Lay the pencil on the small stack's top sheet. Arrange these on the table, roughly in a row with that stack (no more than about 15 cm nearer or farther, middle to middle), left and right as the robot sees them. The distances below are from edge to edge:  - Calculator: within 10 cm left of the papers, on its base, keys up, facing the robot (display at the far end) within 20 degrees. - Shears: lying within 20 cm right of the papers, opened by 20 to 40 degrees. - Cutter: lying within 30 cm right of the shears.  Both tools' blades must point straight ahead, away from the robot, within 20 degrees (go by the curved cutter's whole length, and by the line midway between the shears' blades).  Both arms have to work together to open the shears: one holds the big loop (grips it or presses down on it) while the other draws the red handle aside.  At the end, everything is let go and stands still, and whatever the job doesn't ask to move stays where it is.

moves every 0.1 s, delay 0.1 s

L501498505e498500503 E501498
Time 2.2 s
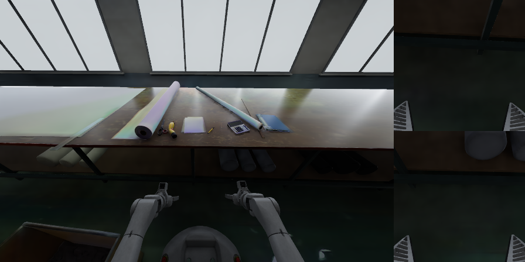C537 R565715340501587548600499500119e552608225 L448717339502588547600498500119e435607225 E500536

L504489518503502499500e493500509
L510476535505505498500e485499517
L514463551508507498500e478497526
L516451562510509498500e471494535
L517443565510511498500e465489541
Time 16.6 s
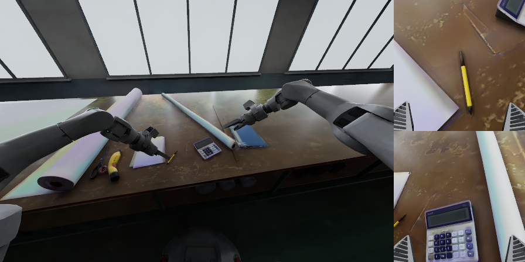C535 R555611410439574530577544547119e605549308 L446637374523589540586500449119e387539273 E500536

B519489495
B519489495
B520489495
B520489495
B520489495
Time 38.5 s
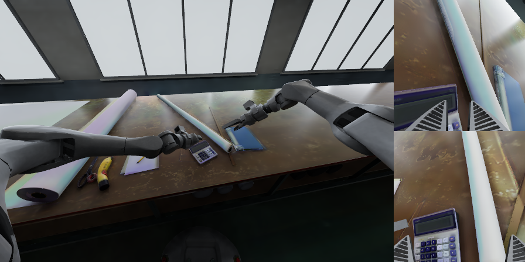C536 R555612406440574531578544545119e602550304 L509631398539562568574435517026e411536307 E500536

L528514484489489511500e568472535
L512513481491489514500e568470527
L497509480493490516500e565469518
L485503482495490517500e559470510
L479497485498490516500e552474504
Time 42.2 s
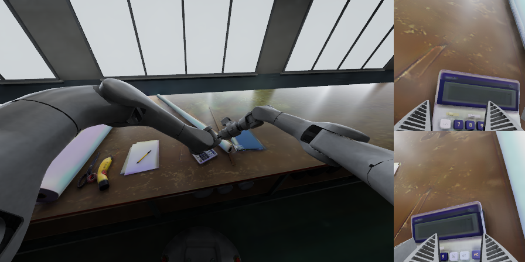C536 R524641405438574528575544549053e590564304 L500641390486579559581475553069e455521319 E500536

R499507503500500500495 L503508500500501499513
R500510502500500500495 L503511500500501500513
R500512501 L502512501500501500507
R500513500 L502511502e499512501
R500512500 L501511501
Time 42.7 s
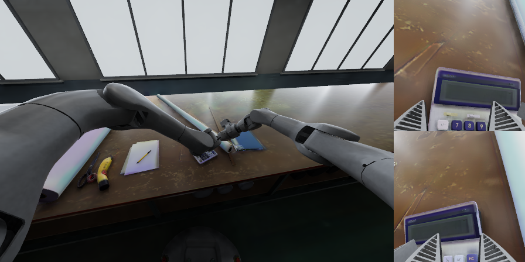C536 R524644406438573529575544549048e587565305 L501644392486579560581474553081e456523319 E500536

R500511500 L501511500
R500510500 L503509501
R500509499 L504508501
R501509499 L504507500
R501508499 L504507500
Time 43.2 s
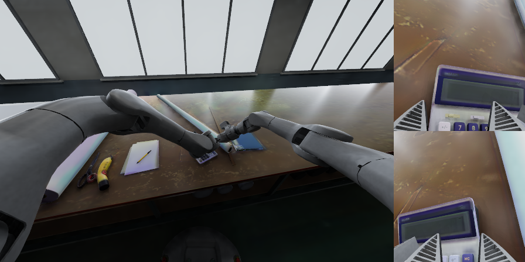C536 R523648407438573529575544549048e585566305 L500648392486579560581474553081e456527320 E500536

R501507500 L503506500
R500506500 L503506499
R500506500 L503506499
R500505499 L503506499
R501506499 L502505499
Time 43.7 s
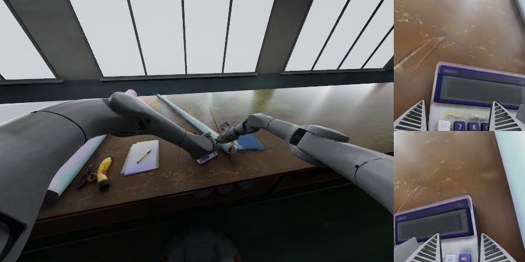C536 R523650407438573529575544549048e583566305 L500650393486579560581474553081e456529319 E500536

R501505499 L502505499
R501505499 L502505499
R501505499 L502505499
R501505499 L502505499
R501505499 L502505499
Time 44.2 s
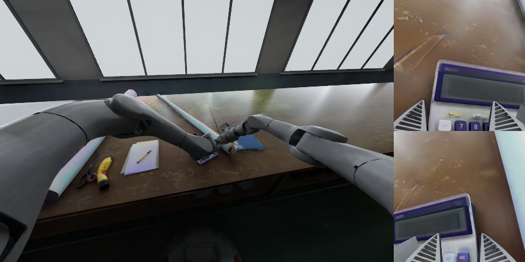C536 R523652407438573529575544549048e583567305 L500652393486579560581474553081e457530319 E500536

R500505500 L502505499
R500505500 L502505499
R500504499 L502505499
R501503500 L502505499
R501504500 L502505499
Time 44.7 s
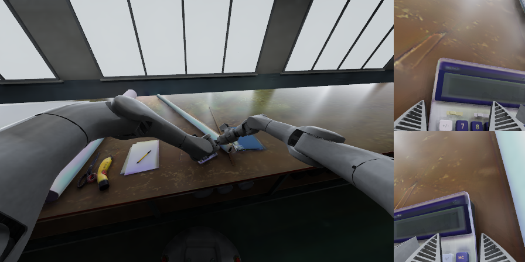C536 R523653406438573528575544549048e582567305 L500653393486579560581474553081e457531319 E500536

R501504500 L503505499
R501503500 L503504499
R501503499 L502503499
R501502499 L502502499
L502502499
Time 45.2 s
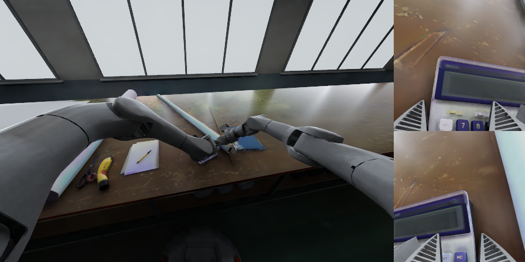C536 R523654406438573528575544549048e582567305 L501654393486579560581474553081e457531319 E500536

R501502500 L501502499
R501502500
R501502500
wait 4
R499501499 L501501502
R498501497500501500500 L503501504
R497500497 L504500504
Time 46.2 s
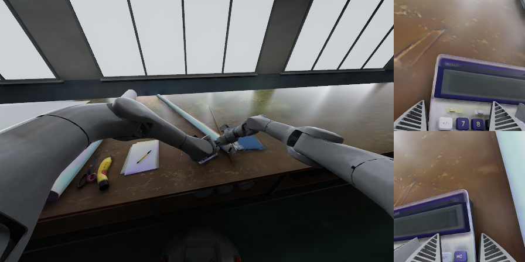C536 R523654406439574529575543549048e582568305 L501654393487579560581474552081e458532319 E500536

R497500497 L505500503
R496499498 L504500502
R496499497 L504500502
R496499498 L504500502
R496499498 L504500502
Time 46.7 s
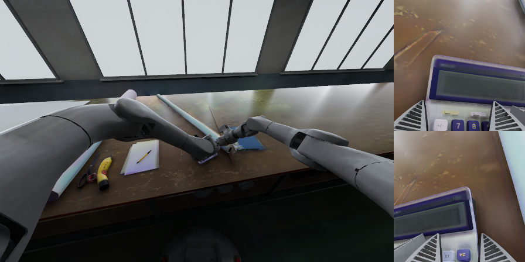C536 R522655405439574529576543549048e584569303 L502654394486579560581474552082e459532319 E500536

R495499497 L505500502
R495499497 L505500502
R494499496 L506500502e498504501
R493499496 L507500503e498504501
R493499496 L506500502
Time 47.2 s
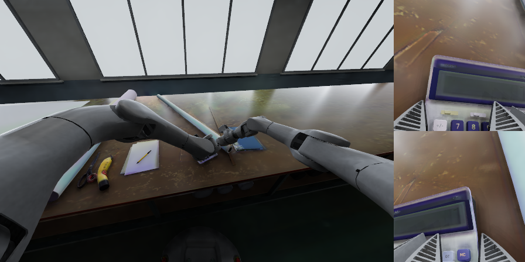C536 R522655405440574530576542549048e585569303 L502655394486579559581475553083e459533319 E500536

R493499496 L505499502
R492493496 L504494502
R492487496 L505488502
R492486497 L505487503
R492483498 L505484505
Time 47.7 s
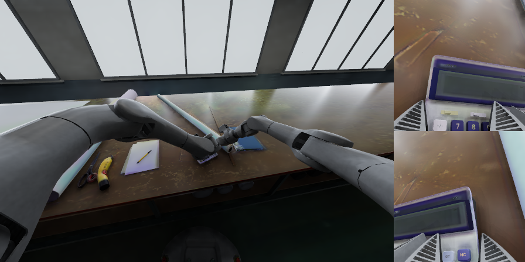C536 R523654404441575530577542548049e586569303 L502653393486580559581476553083e458532319 E500536

R492480499 L505481505
R492478499 L505479505
R492478499 L505479505
R492478499 L505479505
R492481499 L505482505
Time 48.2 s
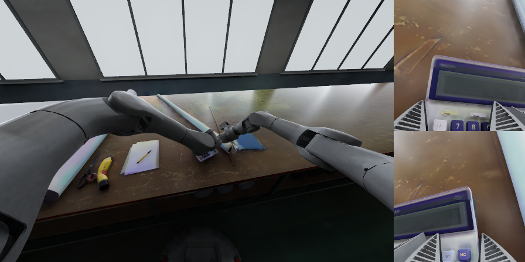C536 R523647404441575529577542548049e589567303 L502647393486580559581476553083e457527319 E500536

R492481499 L505482505
R492479498 L504481504
R492477499 L504479505
R492478499 L504479505
R492483499 L505484505
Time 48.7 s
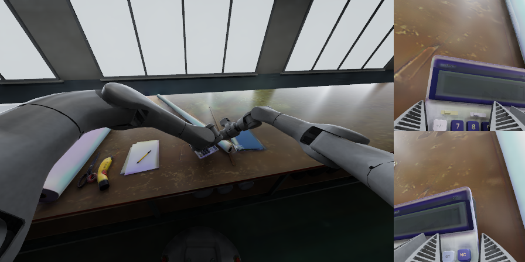C536 R523640404441575529577542548049e590564303 L502640393486580559581476553083e455522319 E500536

R492489498 L505490504
R492492498 L505494504
R492493498 L505495504
R492493498 L505495504
R492493498 L505495504
R492493498 L505495504
R492493498 L504495504
R492493498 L504495504
R492493498 L505495504
R492493498 L505495503
R492493498 L505495503
R492493498 L505495504
R492493498 L504495504
R492493498 L505495504
R492493498 L505495504 B502504501
R492493498 L505495504 B502509502
R492493498 L504495504 B502514503
R492493498 L504495504 B502518504
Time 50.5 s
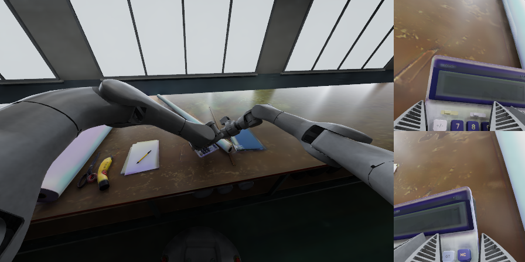C536 R522638405441575530577542548049e590564304 L502638394486580559581475553083e453520319 E500536

R492493498 L504495504 B502520504
R492493498 L505495504 B502521505
R492493498 L505495504 B502522505
R492493498 L504495504 B502522505
R492493498 L504495504 B502522505
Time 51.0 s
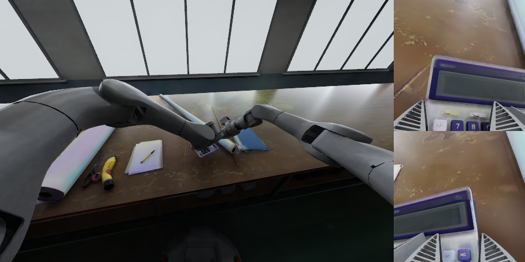C536 R522635407440575529576542549049e591560307 L501635396485580559580475554083e455517321 E500536

R492493498 L505495504 B502522505
R492493498 L505495504 B502522505
R492493498 L504495504 B502522505
R492493498 L505496504 B501523505
R492493498 L505495504 B501523505
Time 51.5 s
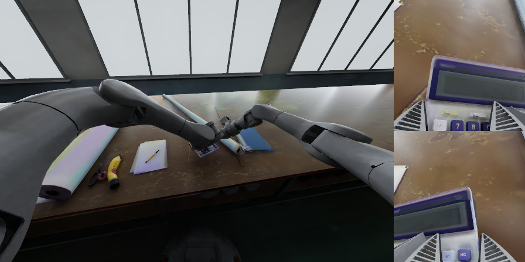C537 R520640405440575529577542549049e588565304 L499639394485580559581475553083e452522319 E500536

R492493498 L505495503 B501523505
R492493498 L505496503 B502522505
R491493498 L505496503 B502522506
R491493498 L505496503 B502522506
R492493498 L505496503 B502522505
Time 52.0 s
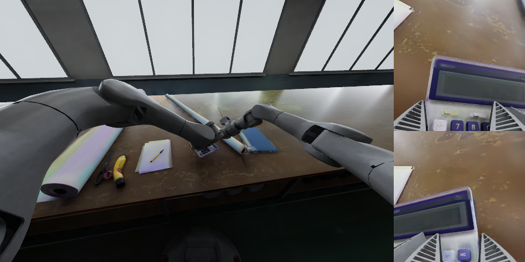C537 R518639406441575529577542548049e586564305 L497638395486580559581475553083e450521320 E500536

R492493498 L505496503 B502522505
R492493498 L505496503 B502522505
R492493498 L505496503 B501522505
R491493498 L505496503 B501522505
R492493498 L505495503 B501523505
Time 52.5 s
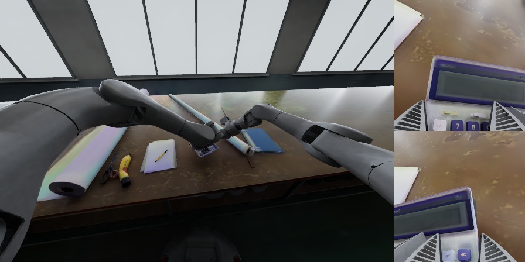C537 R522641404440575529577542549049e590566304 L501640393485580559581475553083e454523319 E500536

R492493498 L505495503 B502523505
R491493498 L505496503 B502523505
R491493498 L504496504 B502523505
R492493498 L504495504 B502522505
R492493498 L505496503 B502522505
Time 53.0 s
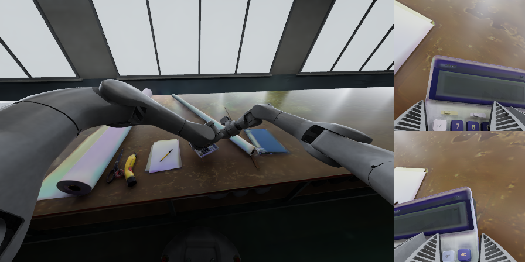C537 R517640402441575530577542548049e584565301 L496639391486580559581475553083e448522317 E500536

R492493498 L505496503 B502522505
R492493498 L504495504 B502522505
R491493498 L504495504 B502522505
R491493498 L505496504 B501522505
R492493498 L505496503 B501522505
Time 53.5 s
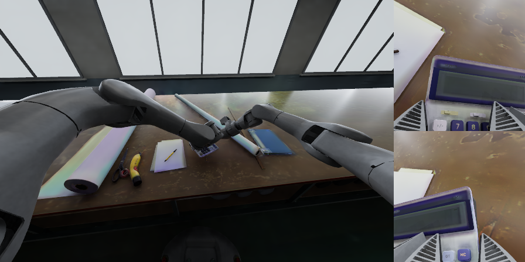C536 R519638406441575530577542548049e586563305 L498637395486580559582475552083e450520321 E500536

R492493498 L505496503 B501522505
R492493498 L505496503 B502522505
R492493498 L505496503 B502522505
R492493498 L505496503 B502522505
R492493498 L505496503 B502523505
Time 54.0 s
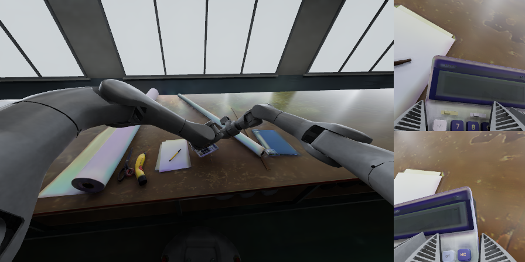C536 R520637407440575529577542549049e588562307 L499636396485580559581475553083e452519322 E500536

R492493498 L505496503 B502523505
R492493498 L505496503 B502523505
R492493498 L505496503 B502522505
R492493498 L505496503 B502522506
R492493498 L505496503 B502522506
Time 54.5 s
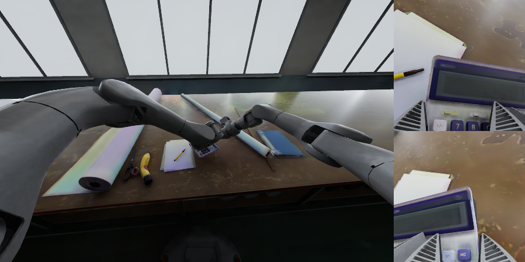C536 R520639406441575529577542548049e589564306 L500638396486580559581475553083e452521321 E500536

R492493498 L505496503 B502522505
R492493498 L505496503 B501522505
R492493498 L505496503 B501522505
R492493498 L505496503 B501522505
R492493498 L505496503 B502522505
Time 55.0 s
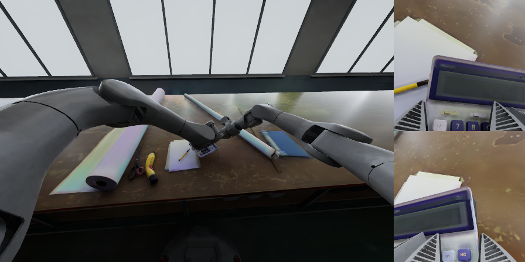C536 R520640407441575529577542548049e588565306 L499640396486580559581475553083e452522321 E500536

R492493498 L505496503 B502522505
R492493498 L505496503 B502522505
R492493498 L505496503 B502522505
R492493498 L505496503 B502522505
R492493498 L505496503 B502522505
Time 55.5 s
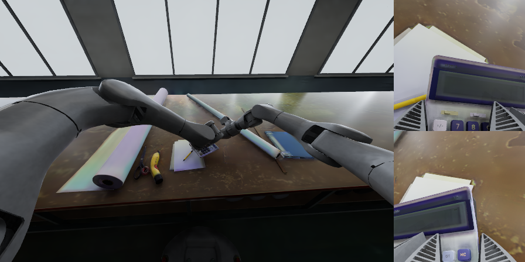C536 R524639407441575529577542548049e592564306 L503638396486580559581475553083e456521321 E500536

R492493498 L505496503 B502523506
R492493498 L505496503 B502523506
R492493498 L505496503 B502523505
R492493498 L505496503 B502522505
R492493498 L505496503 B502522505
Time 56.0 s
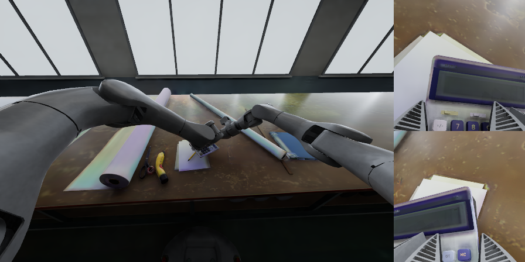C536 R522643407440575529577542549049e591568307 L502642396485580559581475553083e454525322 E500536

R492493498 L505496503 B502522505
R492493498 L505496503 B502522505
R492493498 L505496503 B502522505
R492493498 L505496503 B502522505
R492493498 L505496503 B502522505
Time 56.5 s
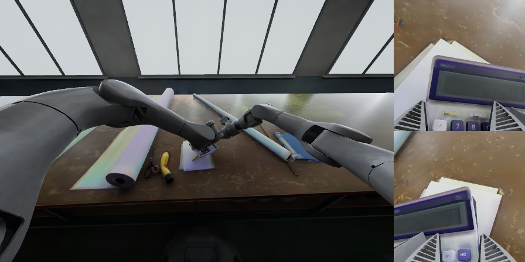C535 R521637408440575529577542549049e590562308 L501636397485580559581475553083e454519323 E500536

R492493498 L505496503 B502522505
R492493498 L505496503 B502522505
R492493498 L505496503 B501522505
R492493498 L505496503 B501522505
R492493498 L505496503 B502522505
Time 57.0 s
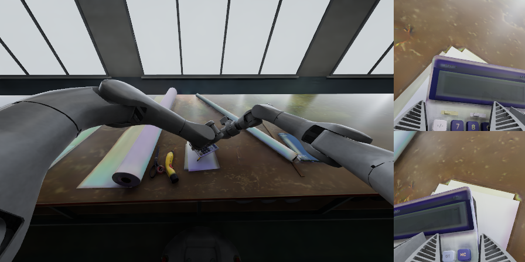C537 R520640400440575529576542549049e590566300 L500640389485580559580475554083e453522314 E500536

R492493498 L505496503 B502522505
R492493498 L505496503 B502522505
R492493498 L505496503 B502522506
R492493498 L505496503 B502523505
R492493498 L505496503 B502523505
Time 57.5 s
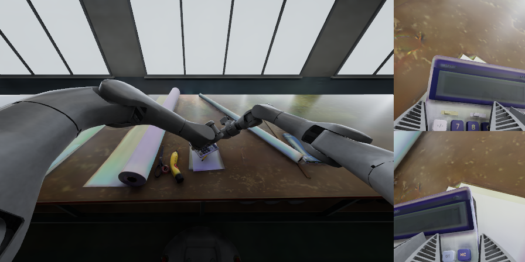C536 R521636407440575529576542549049e590561308 L500635396485580559580475554083e454518321 E500536

R492493498 L505496503 B502523505
R492493498 L505496503 B502522505
R492493498 L505496503 B502522505
R492493498 L505496503 B502522505
R492493498 L505496503 B502522505
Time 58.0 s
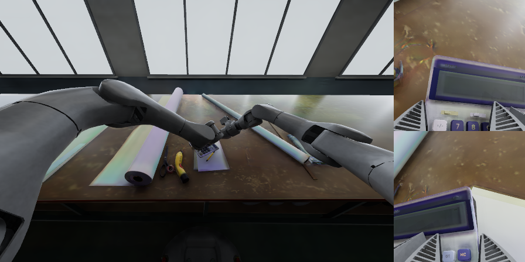C536 R525641409441575530577542548049e592566308 L504640399486580559582475552083e456523325 E500536

R492493498 L505496503 B502522505
R492493498 L505496503 B502522505
R492493498 L505496503 B502522505
R492493498 L505496503 B502517504
R492493498 L505496503 B501512503
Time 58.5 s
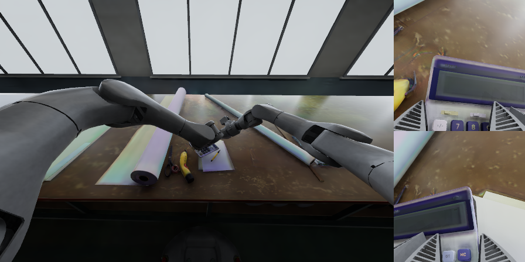C535 R520639406441575530577542548049e588565304 L499639395486580559581475553083e452522321 E500536

R492493498 L505496503 B501507501
R492493498 L505496503
R492493498 L505496503
R492493498 L505496503
R492493498 L505496503
R488493501499502502500 L501496508500503499500
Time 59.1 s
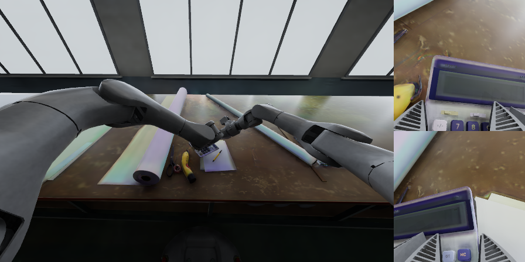C537 R522643405440575529577542549049e590568304 L501642394485580559581475553083e454525319 E500536

R485493504499504502500 L497496512500505499500
R483496504500504502500 L493495515501505499500
R483498503500504502500 L492495515502505499500
R483497503499504502500 L492495515501506499500
R485496501499502503500 L497495511501504500500
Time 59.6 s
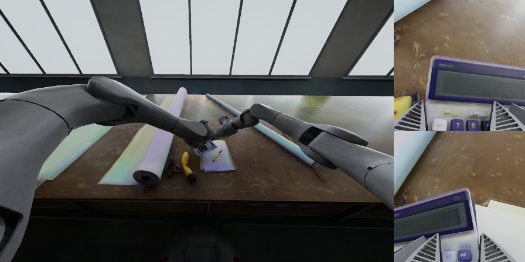C537 R519642408443575534581542542049e588570304 L498642398490580559585475547083e448523319 E500536

R486496502500502503500 L497495511501504500500
R485496504500504502500 L496495514501505499500
R482495505500504502500 L492495516501505499500
R481495504500504502500 L492495516502505499500
R482495505500504503500 L492495516502505499500
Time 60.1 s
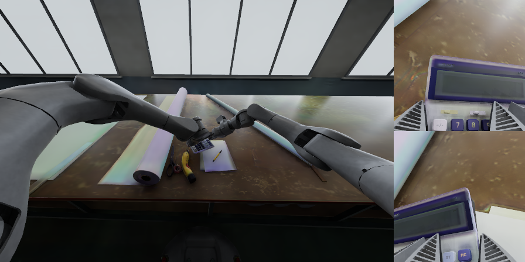C537 R515642411447575539584542535049e585572304 L494642403496580560588475540083e441521318 E500536

R482496505499504503500 L492495516501505499500
R482496505499504503500 L493495516501506500500
R483495504500503502500 L494495515501505500500
R483495504500504502500 L495495514501505499500
R482494505500504502500 L494495515501505499500
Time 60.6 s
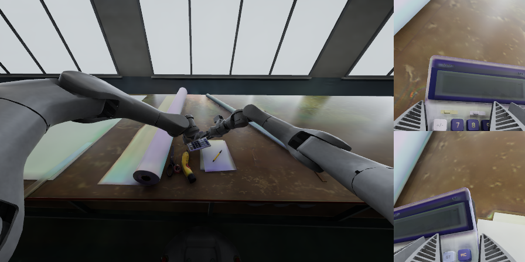C537 R512642414449575543586542529049e581574304 L490642407500580560591476533083e436520318 E500536

R481495505500504503500 L492495515501505499500
R481495505500504503500 L493495516501506499500e487501498
R481495505500505503500 L493495515501506499500e487502498
R482495505500505503500 L494496514501505499500
R482495505500504502500 L494497514501505499500
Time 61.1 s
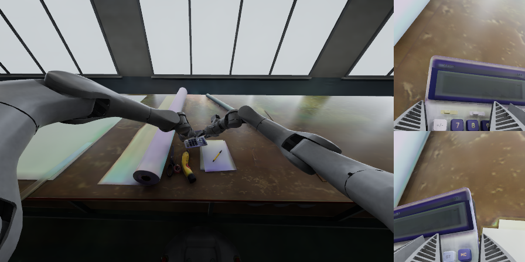C537 R507642418454575548588542520049e577576304 L484642413506580560594475524083e431520316 E500536

R483495504500503502500 L495497512501505499500
R482494505500503503500 L495496512501505499500
R482494506500504503500 L495496513500505499500
R481494506500505503500 L494496514500505500500
R481495506499505503500 L494496515501506500500
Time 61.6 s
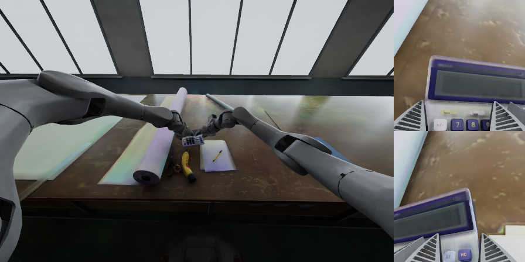C537 R503642421458574552590542513049e571577304 L480642418511580559596475516083e429520316 E500536

R481496505499504503500 L494496514501506499500
R481494506500504503500 L494496514501506499500
R481492507501505503500 L494496514501505499500
R483493505500504502500 L496497511500504499500
R485501502500502502500 L499503507500503499500
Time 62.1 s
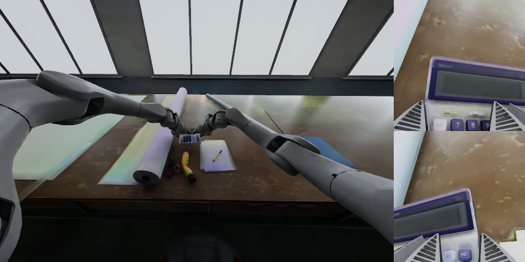C537 R498642425463574555591542505049e565578304 L475641424516580558597475507083e429520316 E500536

R488506503 L501509505500503499500
R489509503500501502500 L502513504
R489510501 L502513504500503499500
R489508501500501502500 L502513504
R489507502 L503511503
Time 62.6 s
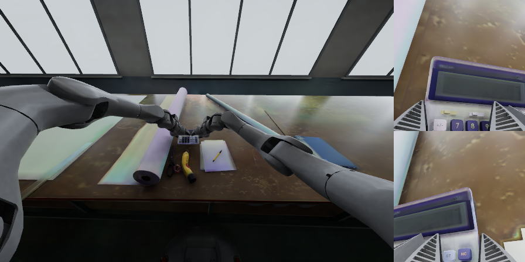C537 R496647426464574557590543501049e561578304 L473646427519579558597475503083e430524317 E500536

R490507501500501502500 L504510503500502500500
R490506501 L504509503
R491502501 L504506502
R492502500 L505505500
R492501500 L506505500
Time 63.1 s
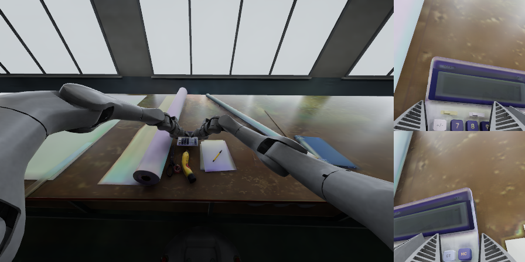C537 R495652427465574557590543499049e558579303 L472651428519580557597476502083e433527317 E500536

R492502500 L506506501
R492502500 L506505502
R492502500 L506504502
R492501500 L506503502
R492501500 L506502502
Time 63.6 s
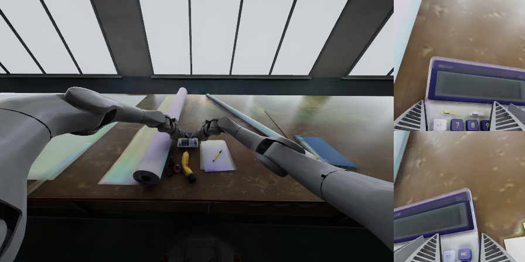C537 R495655427465574557590543499049e557579303 L472654428519580557597476502083e434530318 E500536

R492500500 L506502503
R492499500 L506501503
R492499500 L506501502
R492499500 L506501502
R493498500 L506500503
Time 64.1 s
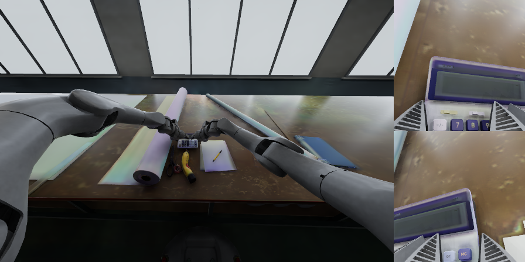C537 R495657427465574557590543499049e556579303 L472656427519580557597476502083e434531318 E500536

R492498501 L506500503
R492498500 L506500503
R492497500 L506500502
R492497500 L506500502
R493498500 L506500502
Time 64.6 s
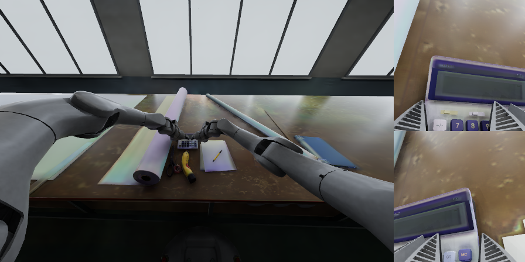C537 R495658427465574557590543499049e556579303 L472657428519580557597476502083e435532318 E500536

R493499500 L506500503
R492499500 L506500503
R492499500 L506500502
R492500499 L506500502
R492499499 L506499502
